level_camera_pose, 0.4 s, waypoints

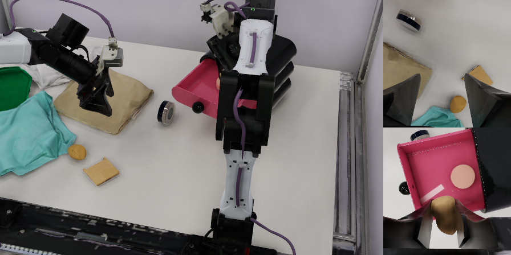R 84 813 1037, -42 74 53, 73 -7 68, 33. L -204 887 1012, 75 66 3, 3 1 -100, 68. Camera 1048, 0 70 72, 100 0 0
R521703509458574553573493568033 L449722503575566503503501400068

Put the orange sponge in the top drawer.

R518708509437575519532502595017 L428738493568571481474499403068
